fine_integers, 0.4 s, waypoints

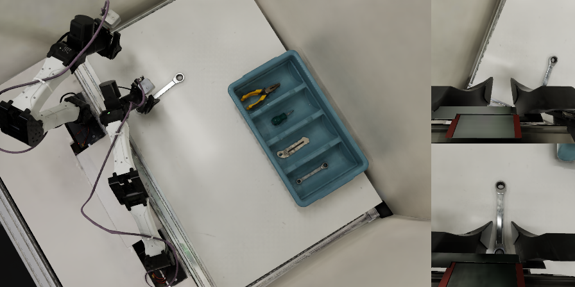R 273 238 48, 86 9 -50, 13 -99 4, 46. L 249 447 144, 64 27 -72, 39 -92 1, 47. Camera 294 -176 1340, 6 10 -99, 85 -52 0
27324,23801,4821,-26850,-2084,-15549,4618,24906,44653,14383,-27268,-5660,-11112,4663

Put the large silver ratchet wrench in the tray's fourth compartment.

28892,24281,1091,-26851,-2083,-15362,4632,24890,44639,14368,-27274,-5660,-11108,4577
